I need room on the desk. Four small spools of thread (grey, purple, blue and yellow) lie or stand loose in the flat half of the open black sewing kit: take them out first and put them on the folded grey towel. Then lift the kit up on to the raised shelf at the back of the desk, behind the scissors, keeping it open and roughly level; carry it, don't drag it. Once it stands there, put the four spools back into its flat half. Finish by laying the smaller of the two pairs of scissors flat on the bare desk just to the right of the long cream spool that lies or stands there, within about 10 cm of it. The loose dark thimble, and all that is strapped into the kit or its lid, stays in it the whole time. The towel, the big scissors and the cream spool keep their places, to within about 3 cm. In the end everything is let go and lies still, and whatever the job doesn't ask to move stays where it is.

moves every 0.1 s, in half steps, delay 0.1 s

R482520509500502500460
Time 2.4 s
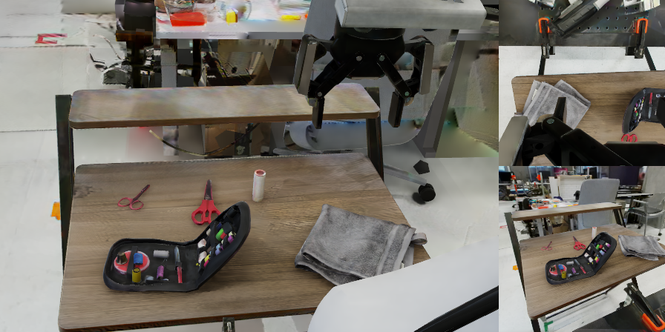C533 R535589404501600494401500489088e548500290

R464540518500502500460
R446560528502504499460
R433574533503506501460
R430578534501506502460
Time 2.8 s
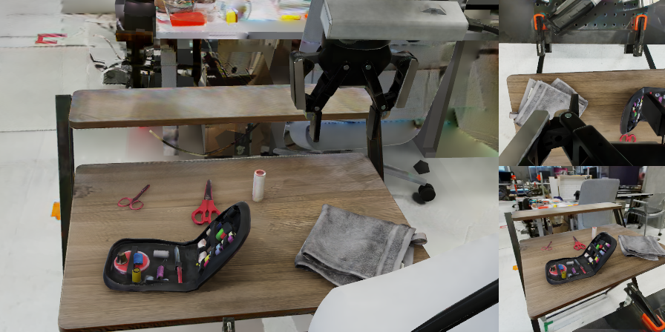C533 R531594406501600495401501489060e547499293

R446560528501506502466
R449558529501506502475
R445558530503508501484
R438564533503508501494
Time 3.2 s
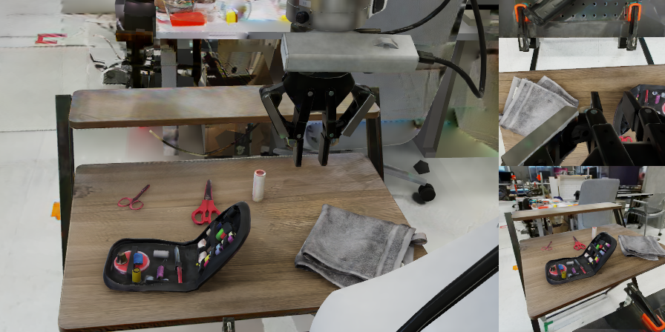C533 R523604409501600495400501490024e546498302

R446554526501506502500
R445558528501506502500
R443560531501508502500
R437564536503508501500
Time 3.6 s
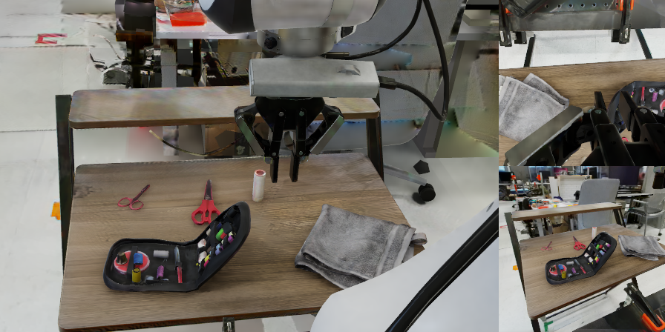C533 R516613413501600496400501492021e543497310

R445552530501506502500
R442554534501506502500
R440556539501506502500
R433562544501508502500
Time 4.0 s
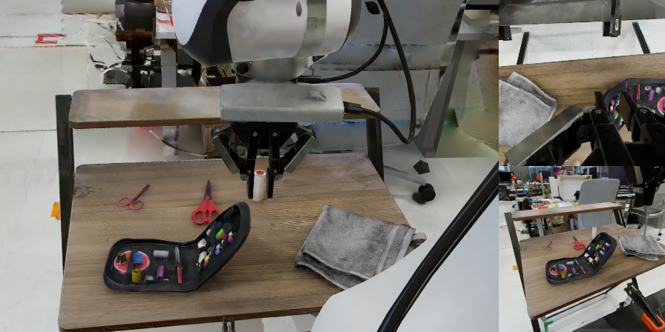C533 R508622416501600497400501494021e540497321

R444552537501506502500
R445556539500506500500
R443558542502506499500
R439564546502506499500
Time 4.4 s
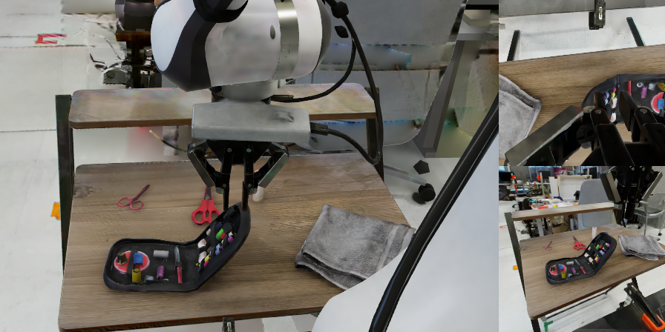C533 R501630419500600497400500496021e538498330

R448554538
R445558539502506499500
R443560542502506499500
R436566545504506499500
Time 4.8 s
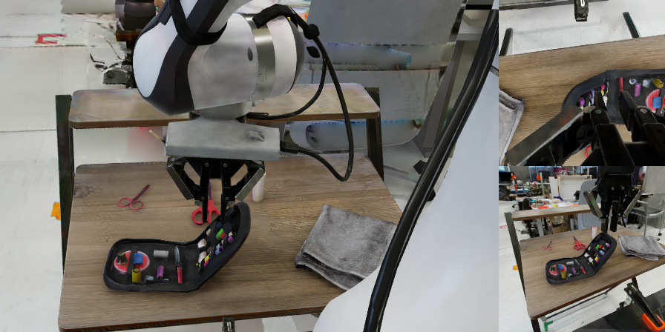C533 R493638423500600497400500498021e535501340

R446554538
R445558539
R443562542502506499500
R439566546502506499500
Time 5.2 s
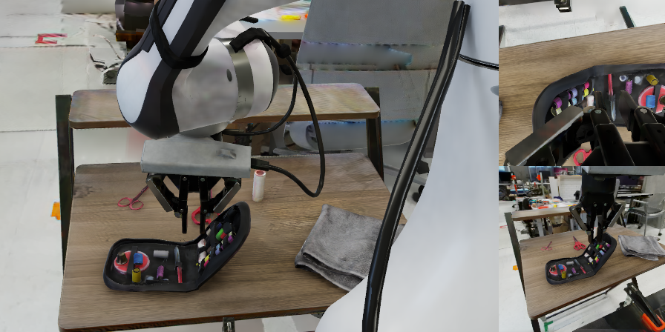C533 R486647426500600498400500500021e531506350

R449558540
R455558537
R463552536504504499500
R468548534504504499500
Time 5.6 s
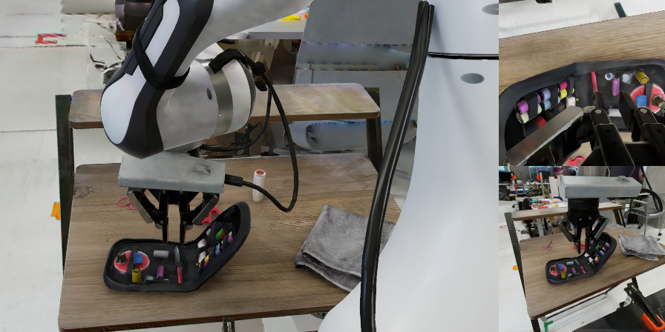C533 R478655430499600498400499501021e527511358

R472542533504504499500
R481530527
R486524525
R489522522
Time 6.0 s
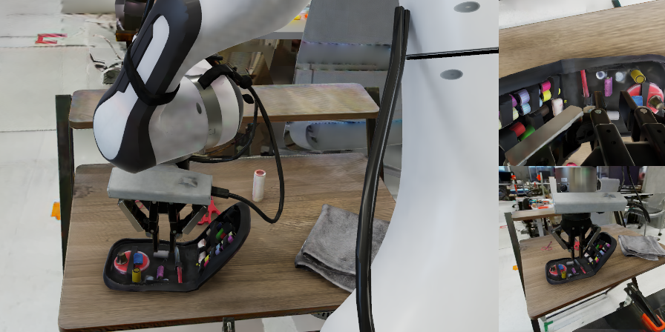C533 R475661432499600498400499503021e524515363

R492520518
R492522518504504499500
R491522516
R492522518
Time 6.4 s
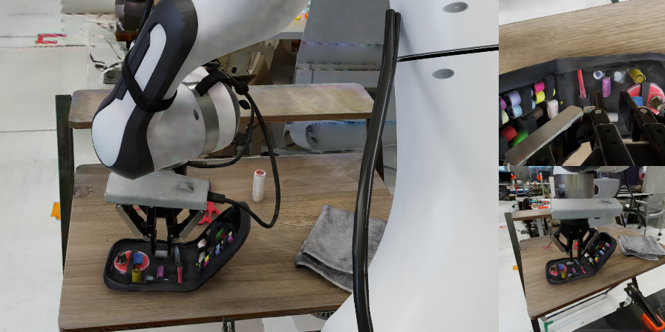C533 R474663433499600498400499503021e523517365

R493520516
R496514517
R498508516
R498504516
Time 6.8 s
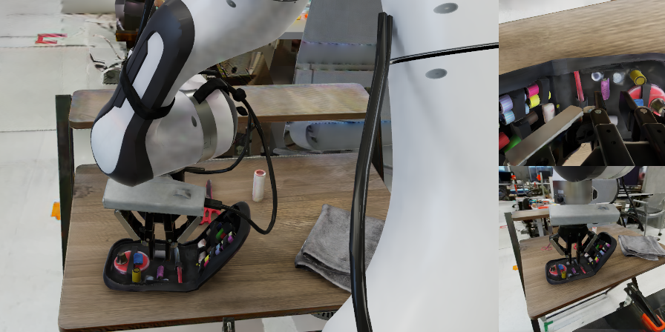C533 R473666433499600498400499504021e522519366

R499502513
R499502513
R499502509
R498502507
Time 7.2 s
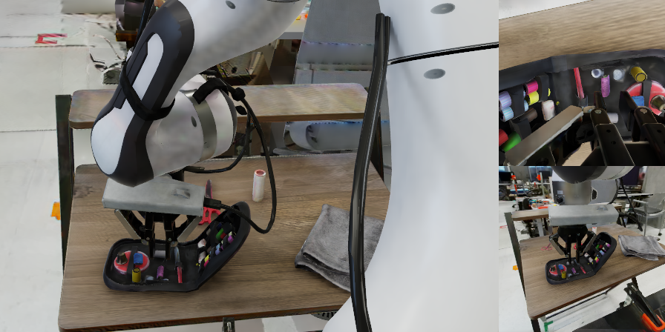C533 R473666434500600499400500504021e522519366

hold
hold
hold
hold
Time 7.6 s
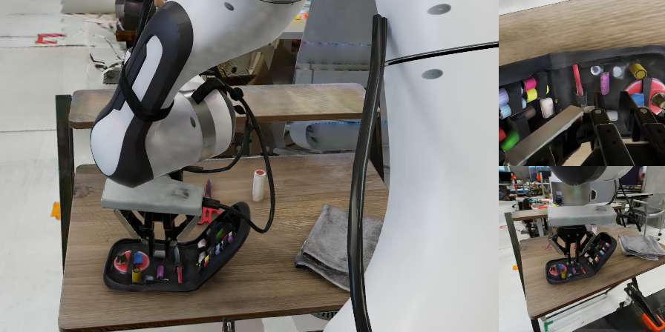C533 R473666435500600500400500504021e521520367

hold
R497514499500494500500
R496526500500490500500
R496528500500490500500
R497532499500492500500
R498530501500492500500
